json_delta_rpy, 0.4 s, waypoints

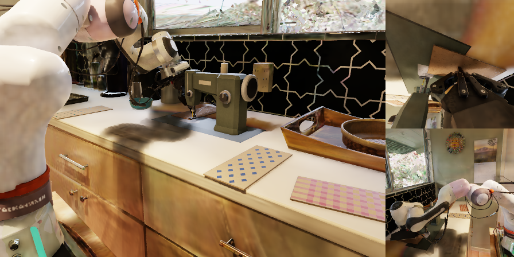R 722 295 18, 20 -38 -91, 89 45 0, 0. Camera -74 -563 293, 65 70 -29, 73 -68 0

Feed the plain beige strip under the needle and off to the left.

{"arm": {"position": {"x": -68.1, "y": 9.4, "z": -19.5}, "rotation": {"roll": -0.2, "pitch": 0.5, "yaw": -1.5}}}
